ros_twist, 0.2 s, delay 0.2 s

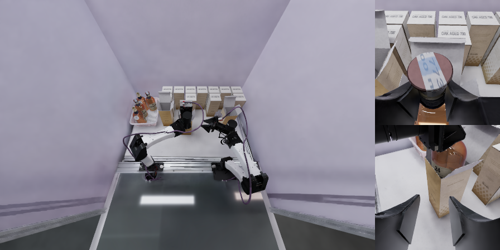R 250 -116 309, 49 87 -1, 87 -49 -2, 46. L 373 16 331, 100 4 -3, 4 -100 -1, 32. Camera -165 11 956, 53 -1 -85, 0 -100 1

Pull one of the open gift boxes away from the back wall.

right_twist: {linear: {x: 0.000, y: 0.000, z: 0.000}, angular: {x: 0.00, y: 0.00, z: 0.00}}
right_gripper: {position: 0.046}
left_twist: {linear: {x: -0.003, y: 0.003, z: -0.130}, angular: {x: 0.04, y: 0.03, z: 0.02}}
left_gripper: {position: 0.000}
